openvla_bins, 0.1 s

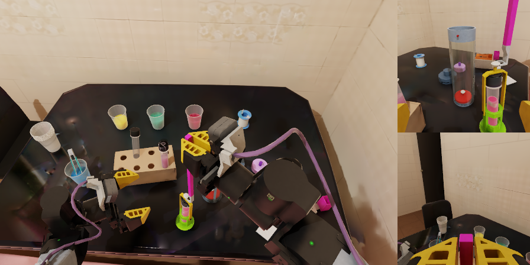R -17 16 454, -71 -60 36, 70 -55 46, 10. L -151 155 647, 91 -30 28, 41 70 -58, 93. Camera 788, 0 -64 -77

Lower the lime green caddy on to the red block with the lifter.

128 128 128 128 128 128 0 128 128 128 128 128 128 255
